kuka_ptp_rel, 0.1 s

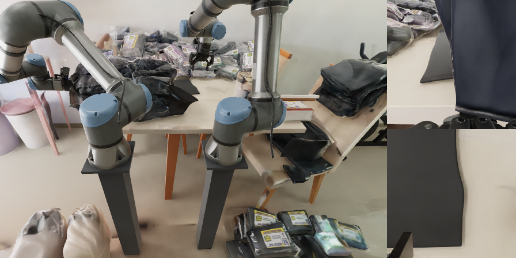R joints -76 -110 -100 -55 94 2, 615 -191 130, 6 8 -99, 20 -98 -7, 88. L joints -37 -145 -75 -128 39 179, 574 419 35, 25 -96 -13, -96 -23 -15, 1. Camera -574 0 574, 79 -12 -60, -10 -99 7

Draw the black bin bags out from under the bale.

R: PTP_REL {A1 -0.27, A2 -2.67, A3 0.52, A4 1.02, A5 0.66, A6 -0.60}
L: GRIP(0.1)
